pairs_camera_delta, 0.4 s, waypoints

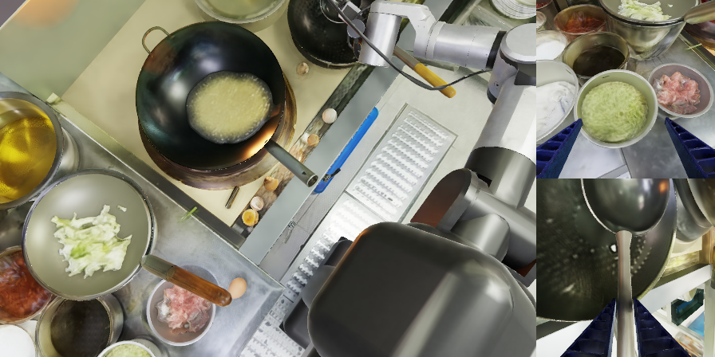R 293 -397 989, 16 -39 91, 57 -71 -41, 24. L -273 474 725, -42 -56 72, 85 -51 11, 103. Camera 981, 0 -21 -98

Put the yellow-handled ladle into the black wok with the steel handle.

R: position x=-101 y=+1 z=-99 rotation rx=+1.2 ry=-1.1 rz=-12.8 grip=-24
